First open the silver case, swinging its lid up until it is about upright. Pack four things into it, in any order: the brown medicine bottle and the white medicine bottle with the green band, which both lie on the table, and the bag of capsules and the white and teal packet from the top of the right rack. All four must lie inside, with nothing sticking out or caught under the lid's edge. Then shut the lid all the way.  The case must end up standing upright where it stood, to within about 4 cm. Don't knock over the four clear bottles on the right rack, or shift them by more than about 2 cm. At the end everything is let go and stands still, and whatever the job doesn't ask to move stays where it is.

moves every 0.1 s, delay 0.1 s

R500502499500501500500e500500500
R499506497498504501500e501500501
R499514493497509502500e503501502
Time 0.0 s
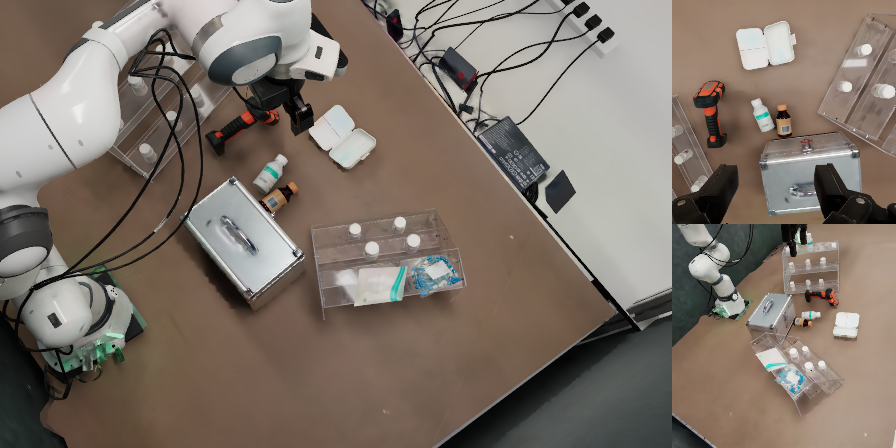C573 R475769379494600500556503417063e381706312

R497523488494515504500e505501503
R495532481492521506500e507502503
R493539475489525507500e508502503
R491544470487529507500e510503502
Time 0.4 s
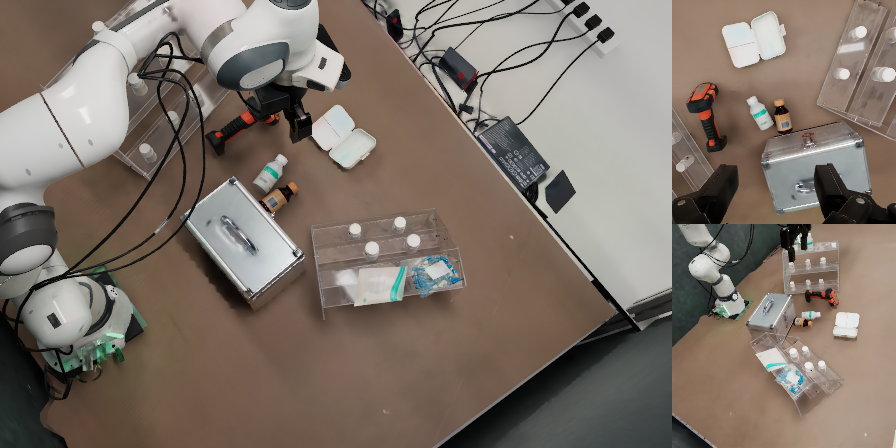C573 R475775376490599497544501410063e383707313

R488547466485533507500e511503500
R484548464483535507500e512503498
R481548462482537507500e513503495
R479546461481538507500e514503493
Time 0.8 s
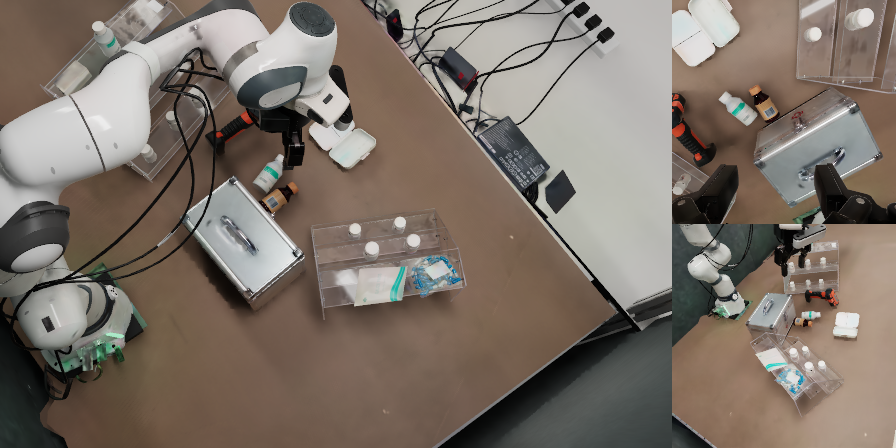C573 R473789368480597488514491401063e386708314

R477544460481538507500e515503490
R475540460480538506500e514503488
R474536461480536505500e513503487
R473532463480535504500e511502486
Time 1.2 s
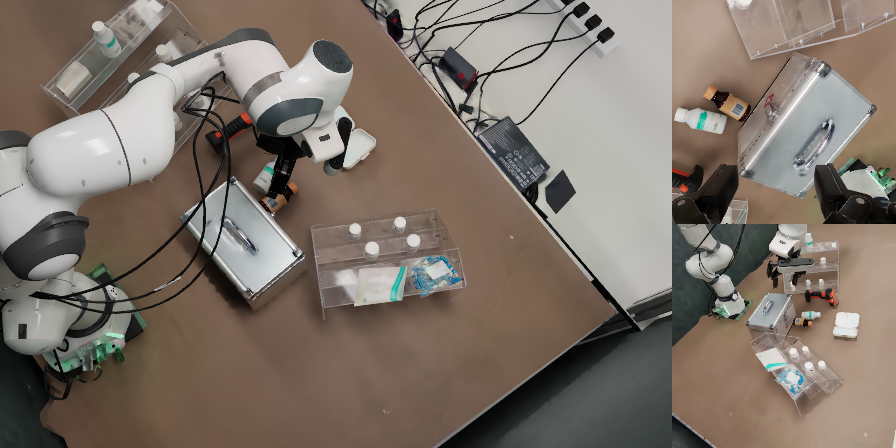C573 R467802357467592481478473406063e392709312

R473527466480532503500e509502485
R474522469481530503500e507501486
R475517473482526502500e505501486
R478513476484523501500e503501487
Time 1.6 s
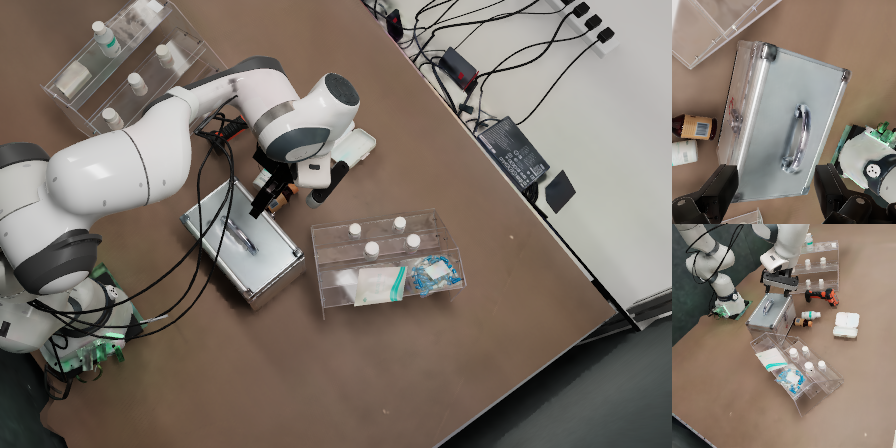C573 R461811348456587478452457424063e395710308

R481510480486519501500e502500489
R484507483488515501500e500500491
R487504487491510500500e499500494
R491502491493506500500e498499497
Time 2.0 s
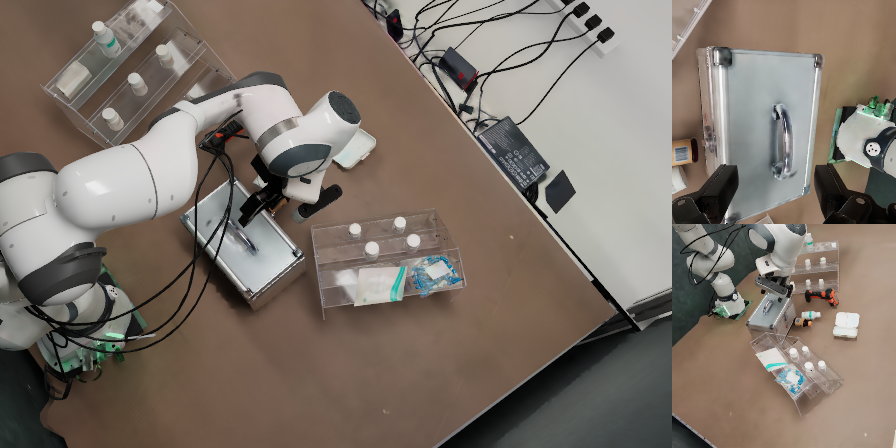C573 R457814344451584477439448439063e397711304

R493500493495503500500
R495499494496502500500
R495499494497501500500
R495499494497501500500
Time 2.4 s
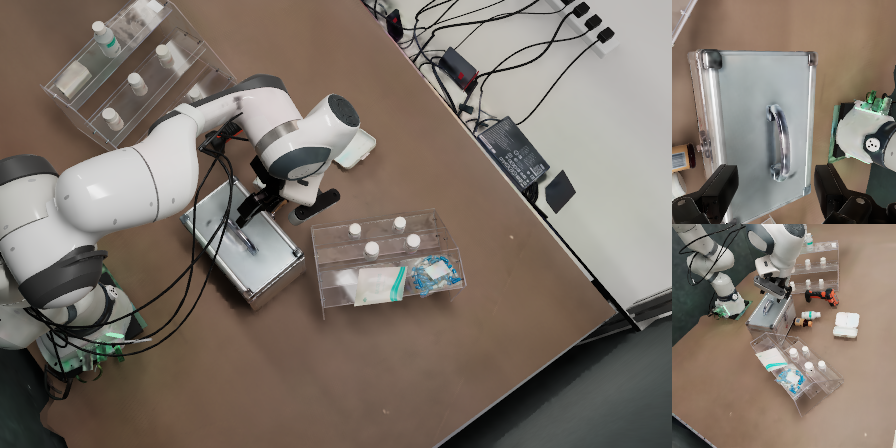C573 R456815343451584477437447443063e397711303

R496499495
R497499496
R498498497
R499498498
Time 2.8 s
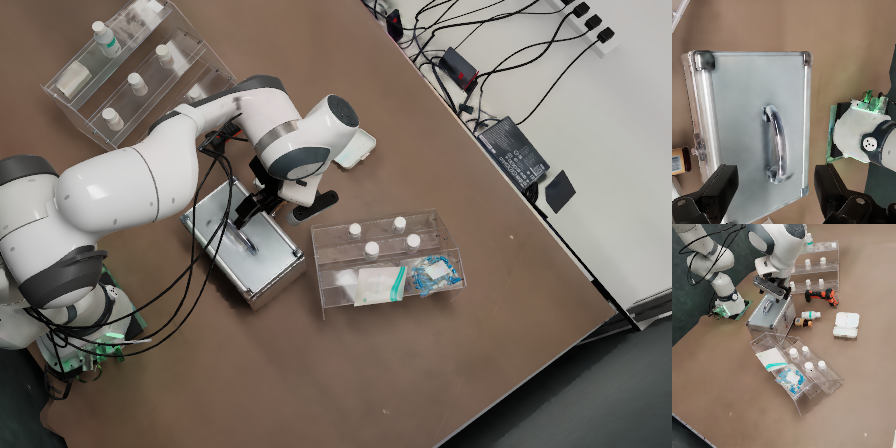C573 R455815342450583476437446444063e397711303

R500498498
R500498499
hold
hold
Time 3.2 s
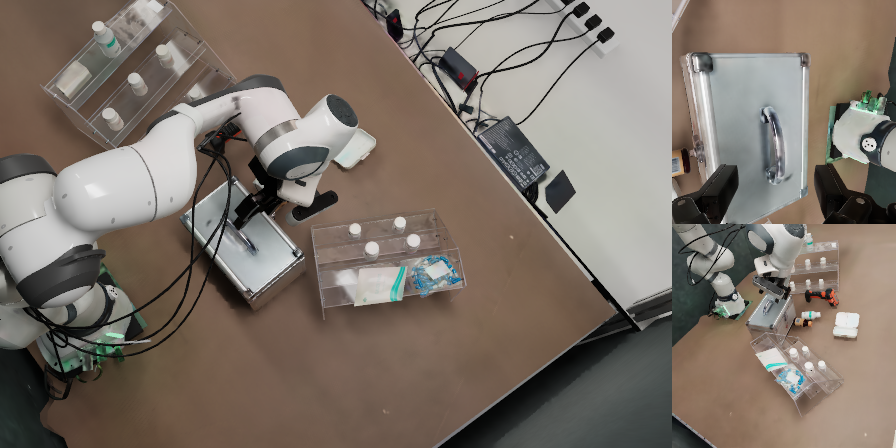C573 R455814342450583475437446445063e396710304

hold
hold
hold
hold
R494509499500500500473
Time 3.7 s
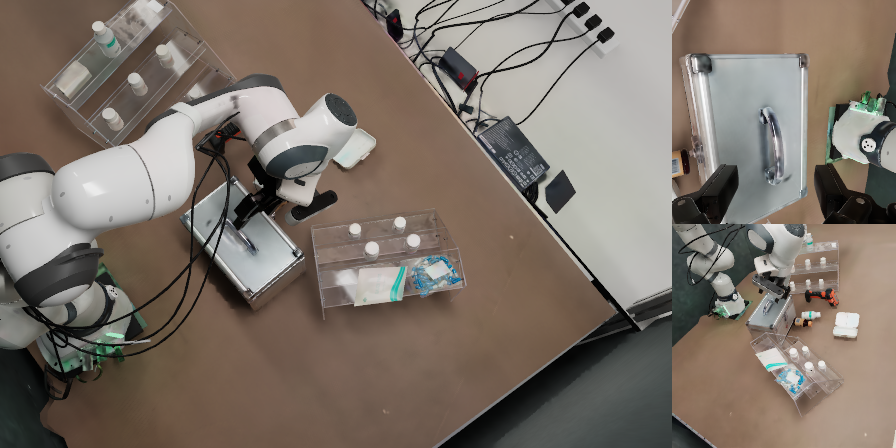C573 R455814342451583475437446445063e396710304

R488517498500500500474
R484524497501500500475
R482529497501500499483
R482529498502500499490
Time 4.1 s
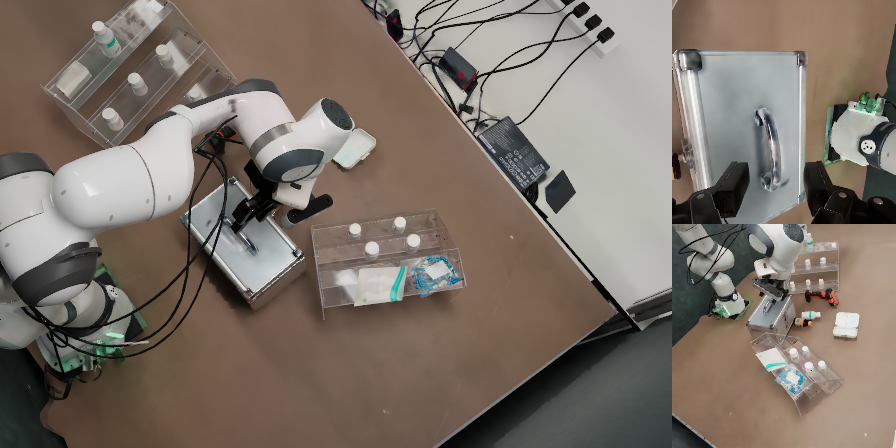C573 R452818340450582473438444446042e395710304

R482528498
R486522500
R491516500
R494512502503500498500
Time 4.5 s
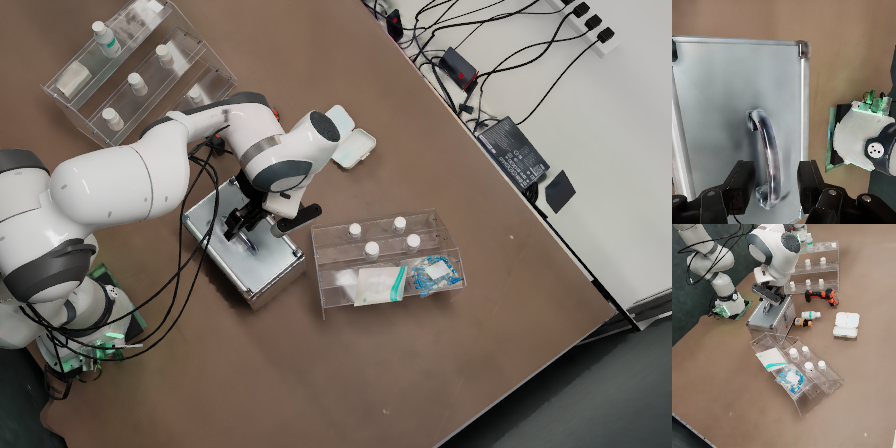C573 R446826338449582473438443446036e393709305

R496509503503500498500
R498506504503500499464
R500504505503500499464
R502502506503500499466
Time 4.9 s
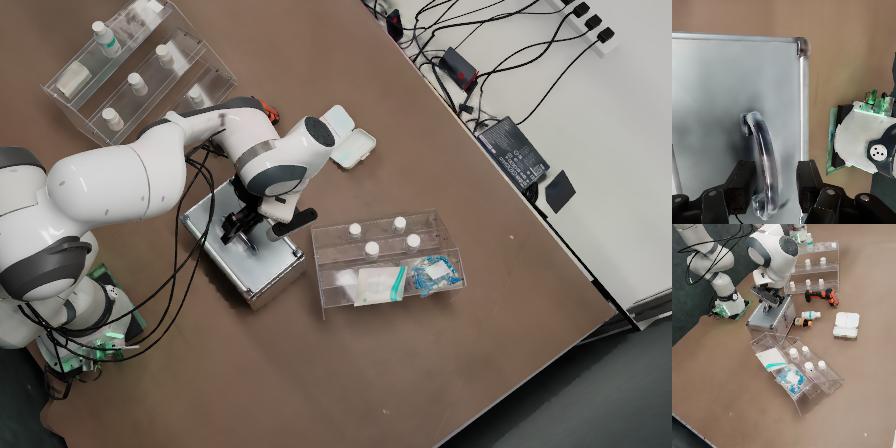C573 R444828337449582473437443447030e392709306

R502502507504500499473
R500501504503499500480
R498500503502499500486
R498500503502500500486
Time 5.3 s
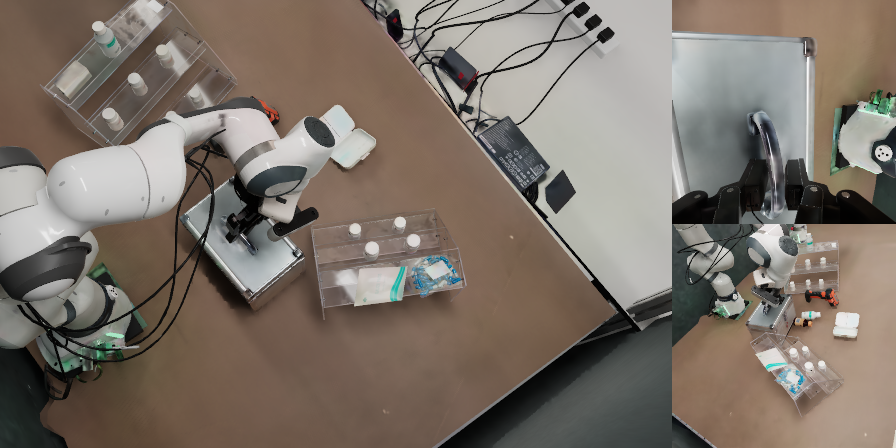C573 R445829338450583474437445446014e392709306

R498500503501500500486
R498500503
R498500503
R498500503
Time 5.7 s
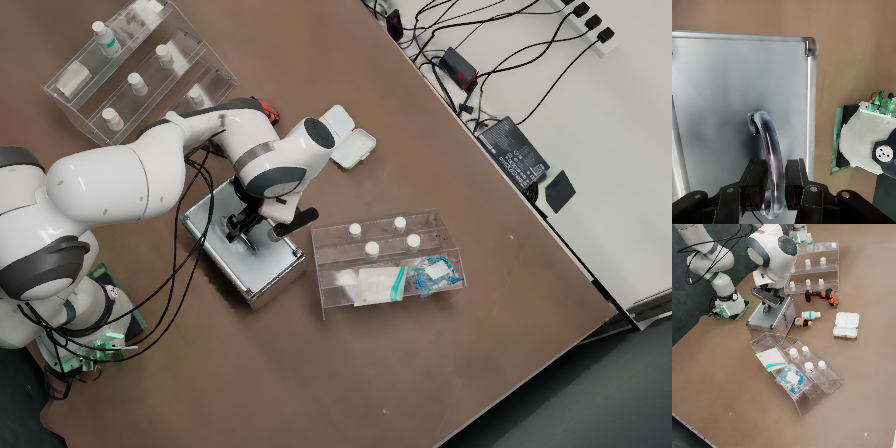C573 R445829338450583475437446445014e391709306

R498500503
R498500503
R498500503
R498500503
R498500503
R498500503
R498500503
R498500503
R498500503
R498497500504500496490
R497495497508500492490
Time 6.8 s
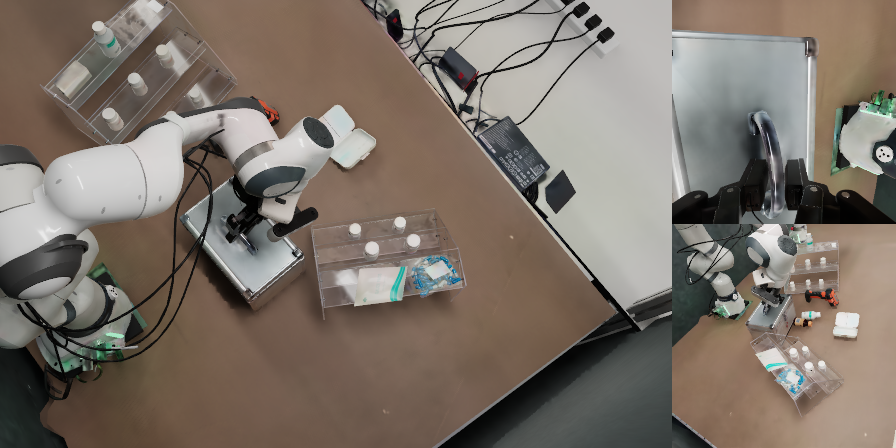C573 R445829338451583475437446445014e389708307

R495492496510500488490
R494490494510500484490
R493489492509500482490
R493489492509500481490
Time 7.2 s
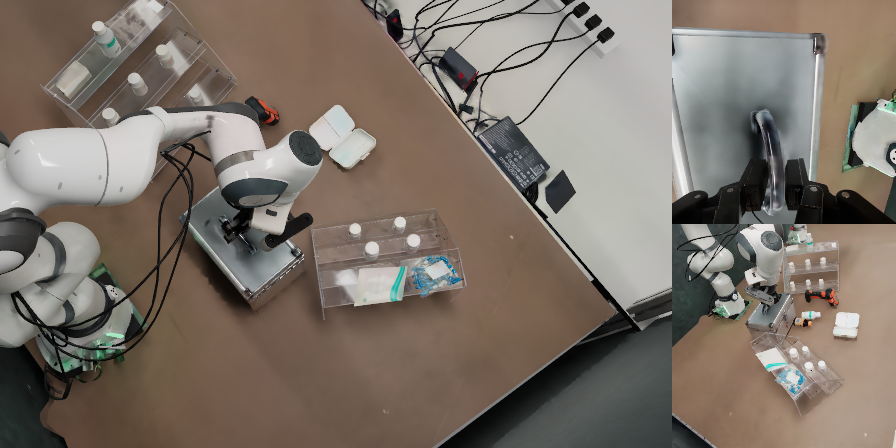C573 R444827338457589487432459439014e375706315

R493489492509500481490
R493489493510500481490
R493489494510500481490
R493490495511500482490
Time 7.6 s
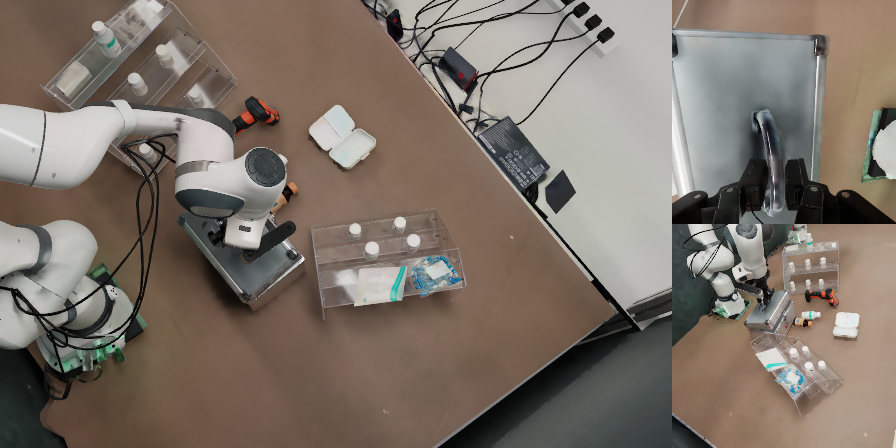C573 R442825335472596498427477436014e353708326

R493490495511500482490
R494490495511500482490
R496492497508500487490
R498494499504500492490
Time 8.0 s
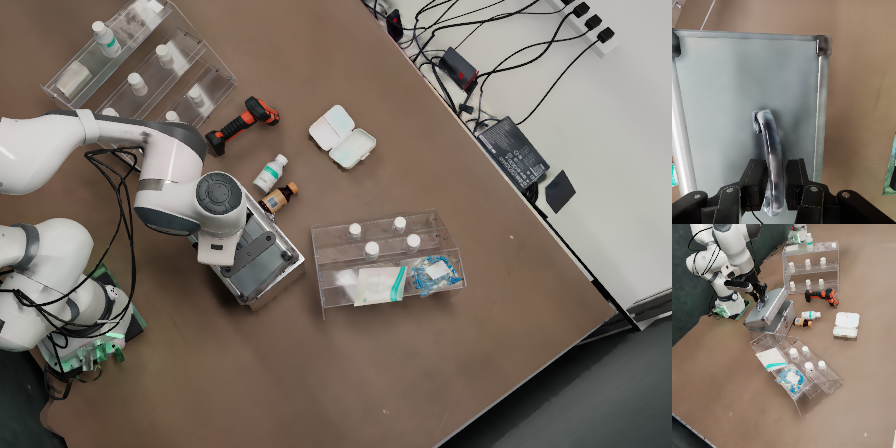C573 R440823333488599510425497434014e336714328

R501495501501500496490
R502496502
R502497503
R503497503
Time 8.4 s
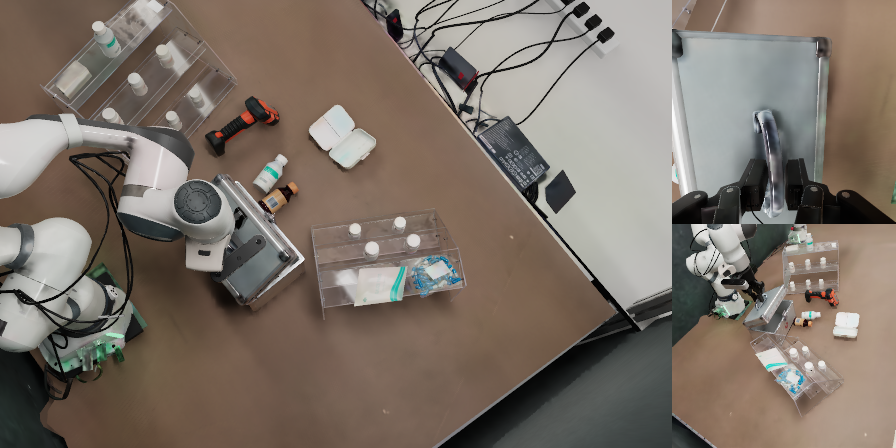C573 R439823333493599512425503434014e330717328

R503497503
R503497503
R503497503
R503497503
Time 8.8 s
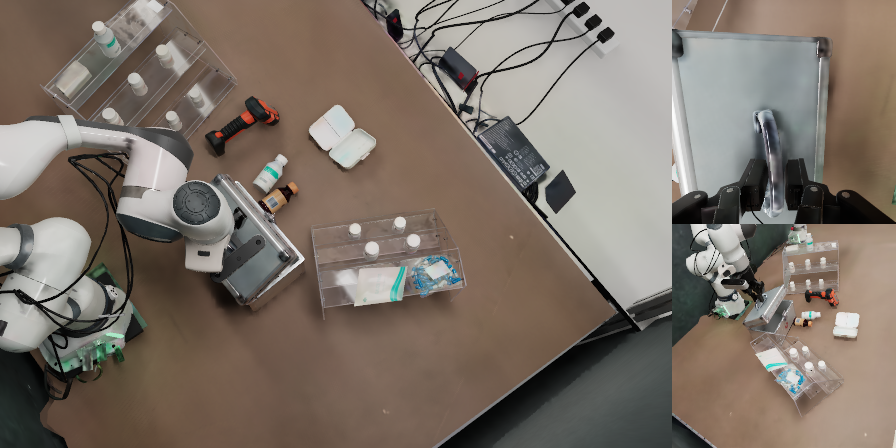C573 R439823333494599512425503434014e329716327

R503497503
R503497503
R502497503
R502497502
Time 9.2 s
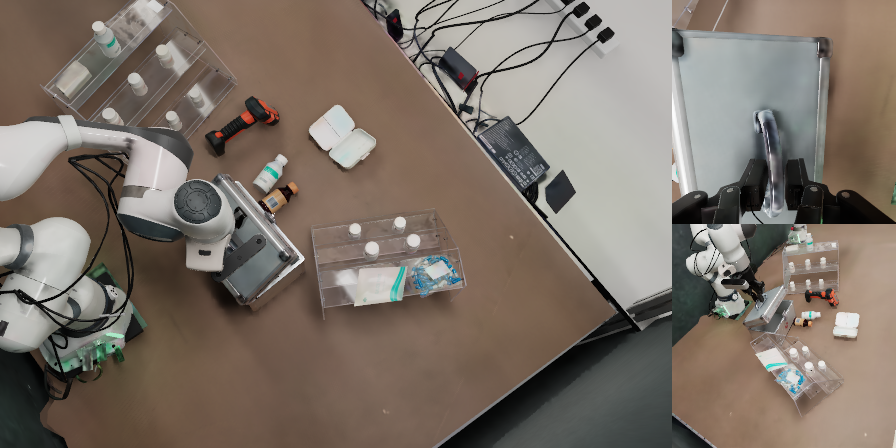C573 R439822333493599512425503434014e330716327

R502498502
R501498502
R501498501
hold
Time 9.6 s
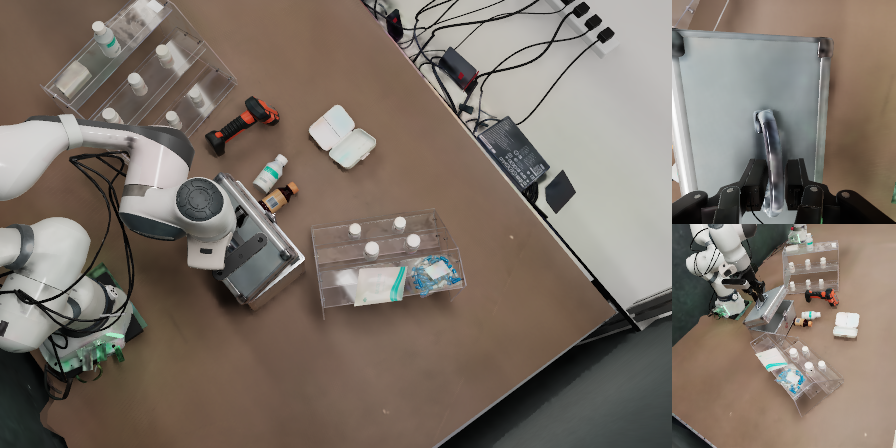C573 R440822333493599512425503434014e331715326

hold
hold
hold
R499499499501500500540
R499499499501500500540
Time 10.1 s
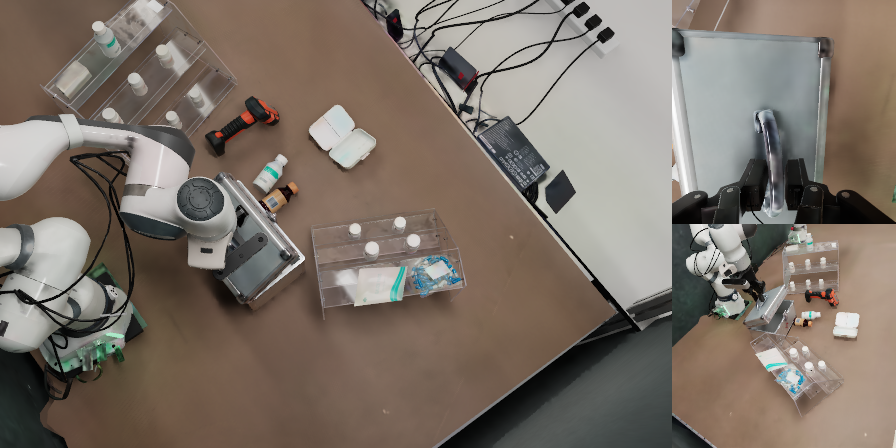C573 R440822333493599512425503434014e331715326

R499499499501500500540
R496502499500500500540
R492507497500500502534
R491509496499500502527
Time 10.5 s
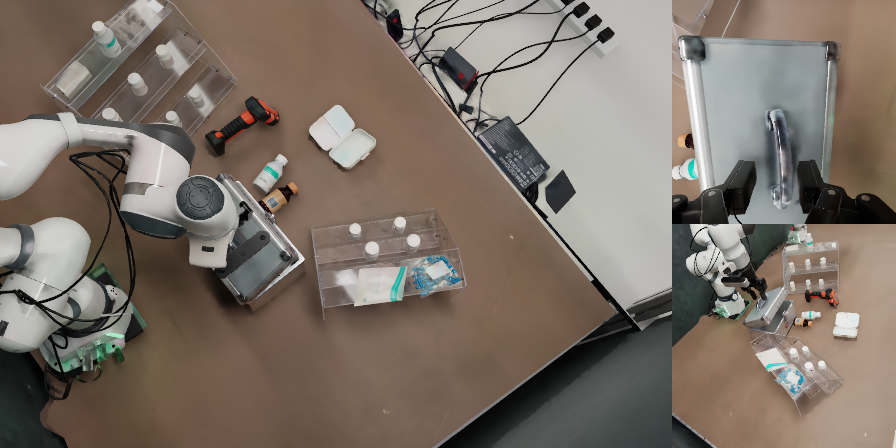C573 R442820334494599513425504434038e331715326

R493509496499500501521
R495508497499500500514
R497505498499499500508
R499503499
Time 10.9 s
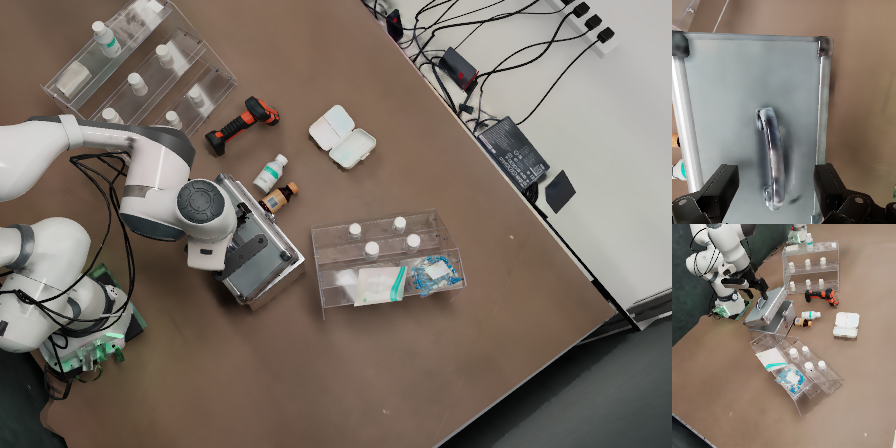C573 R440821333492599513424503435062e331715326

hold
hold
R502500500
R502500500
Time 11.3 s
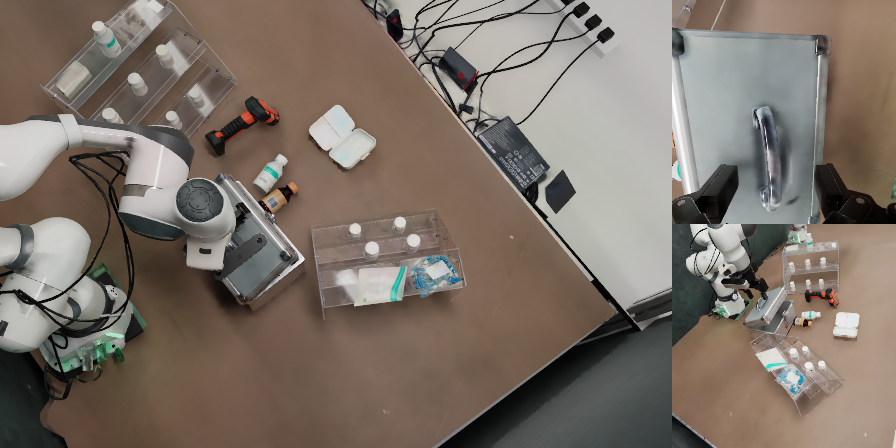C573 R439822333492599512424502435063e330715326

R502500499
R502500499
R502501500
hold
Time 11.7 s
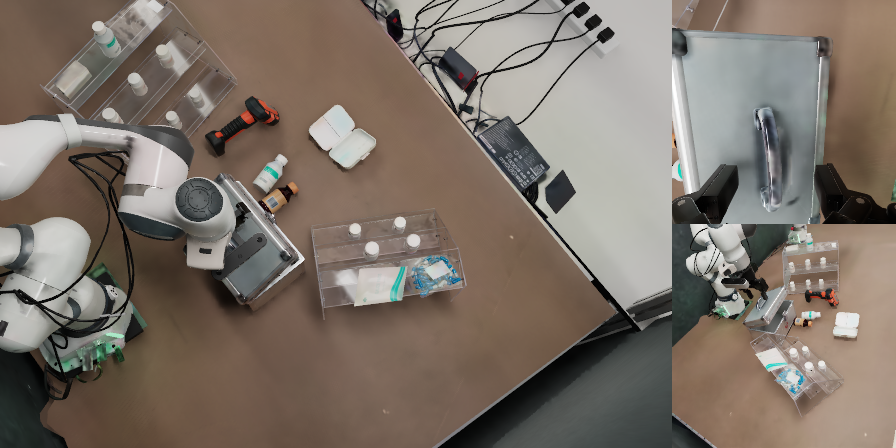C573 R440822333493599512425503434063e330716327

hold
R501485498
R502470496499500502500
R508461497496500506500
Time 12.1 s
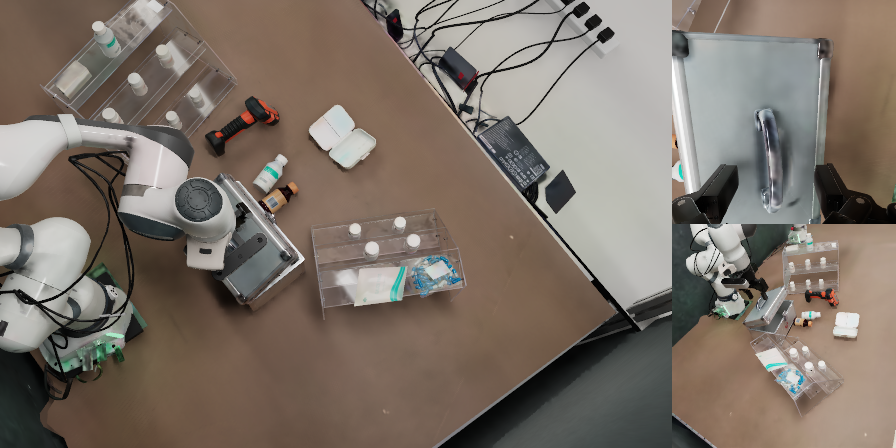C573 R440821333494599512425503434063e330716327

R512456498492500510500
R522465502486501518500
R530476507481503525500
R539485513478503530500
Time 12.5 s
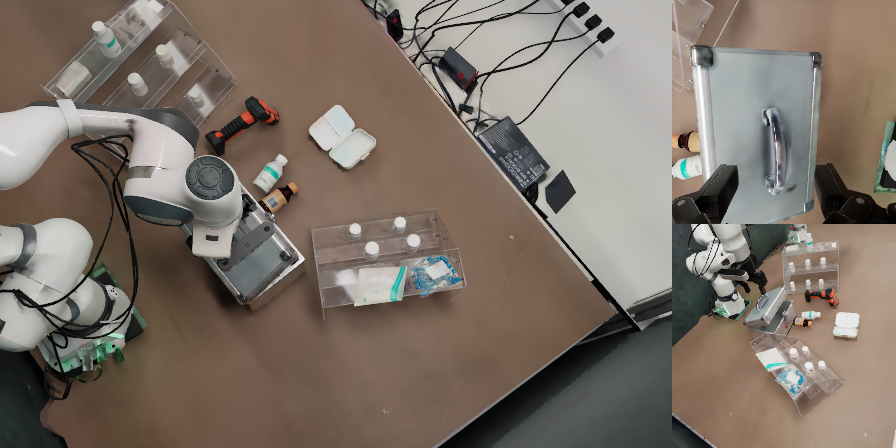C573 R443811332487599502426492433063e336714328

R544489516479504532500
R540491515487504525500
R540491515490505523500
R534492508493506518500
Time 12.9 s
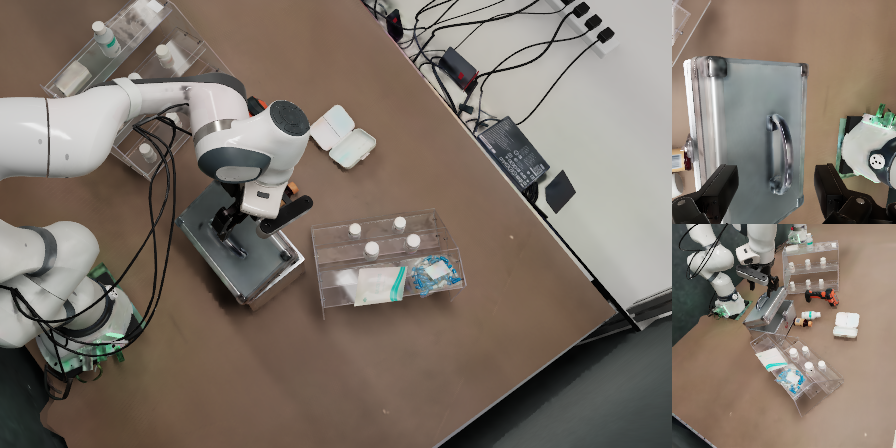C573 R450809336464591479432459439063e367707321

R535491509490505519500
R531493507491505515500
R533500508488505517500
R534507508485505518500
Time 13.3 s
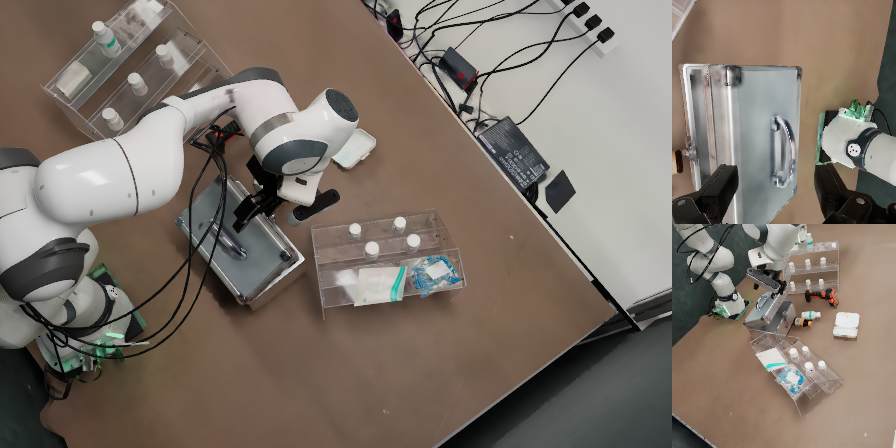C573 R457806338450582472439444444063e395710305

R531519506485505517500
R528532505486505515500
R521541500488505512500
R515543496489505509500
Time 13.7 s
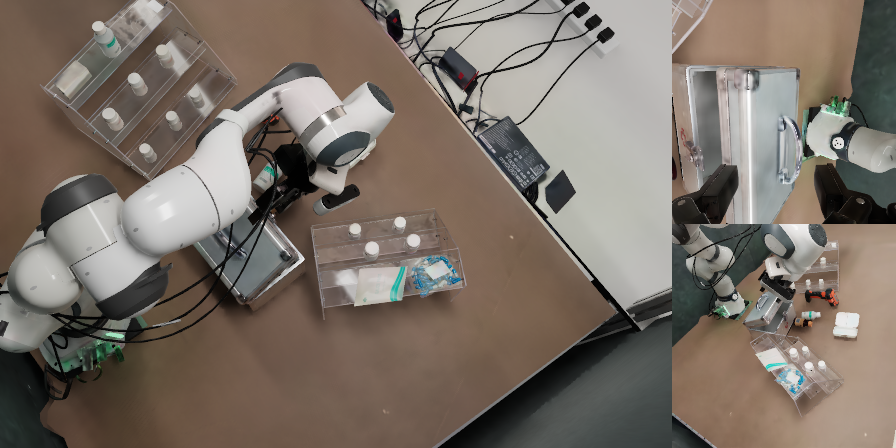C573 R462810342439571465448431450063e417724301

R509535492491504505500
R504526488492503503500
R504515487492503501500
R505508488493502499500
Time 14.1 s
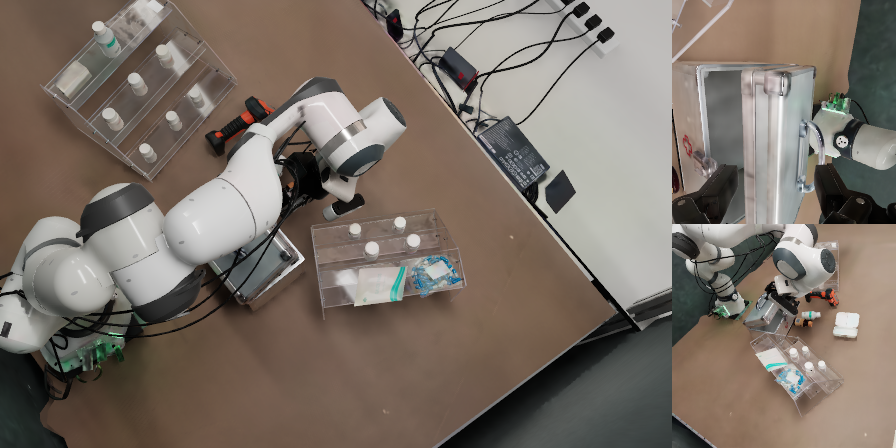C573 R463820342433565464453426453063e426733302

R505506488493502499500
R505505489493502499500
R505505489493502499500
R505505489493502499500
R504505490494501499500
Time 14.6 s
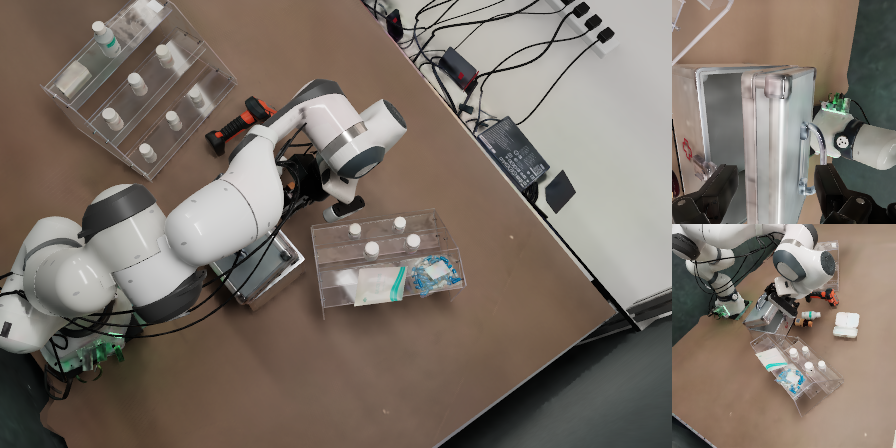C573 R463820341433565464452425454063e427733302

R503503494496501500500
R502502498
hold
hold
